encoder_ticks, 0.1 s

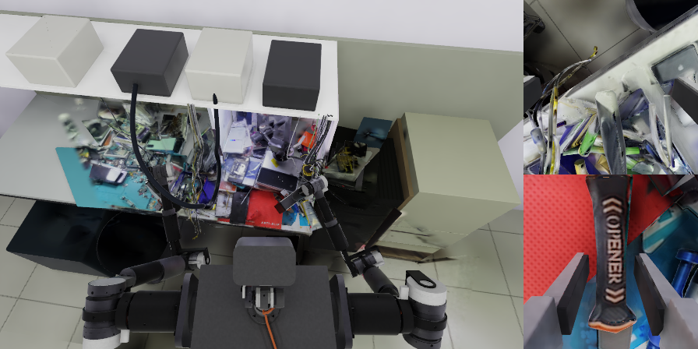R joints 131 -91 -114 -83 21 101 -10, 516 -98 35, 26 22 -94, 63 -77 -1, 28. L joints -115 -108 85 -106 24 129 -125, 464 423 76, -2 0 -100, 66 75 -1, 82. Camera -85 6 1244, 53 0 -84, 1 -100 0
3534,1017,749,1105,2291,3192,1936,28,741,824,3011,839,2322,3518,622,82

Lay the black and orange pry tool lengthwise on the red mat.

3527,999,745,1100,2254,3193,1994,17,744,822,3011,838,2322,3517,621,82
